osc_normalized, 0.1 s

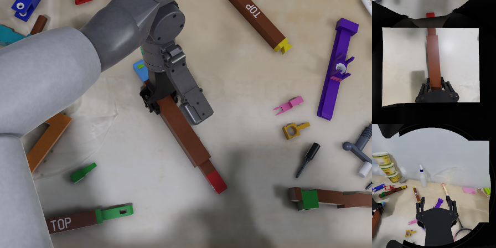R 472 -324 264, 93 27 -25, 28 -96 1, 72. L 422 90 23, -28 -19 -94, -57 82 0, 34. Camera 178 198 848, 24 -18 -96, 1 -98 18

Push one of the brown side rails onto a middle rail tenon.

[0.000, 0.000, 0.000, 0.000, 0.000, 0.000, -1.00, 0.023, -0.043, 0.037, 0.004, -0.006, -0.063, 0.39]
